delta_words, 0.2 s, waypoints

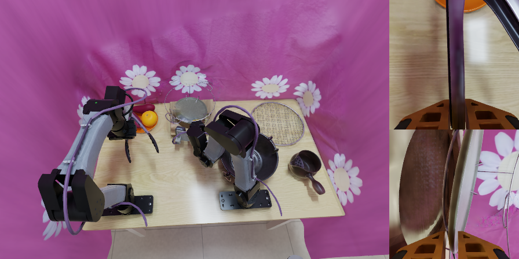R 16 789 549, -8 29 95, -5 -96 28, 6. L -253 682 415, -2 97 25, 100 0 10, 8. Camera 848, 1 84 55, 100 -1 0

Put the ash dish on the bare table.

R up 8 near 2 tipleft 1 close 6 L right 0 close 8
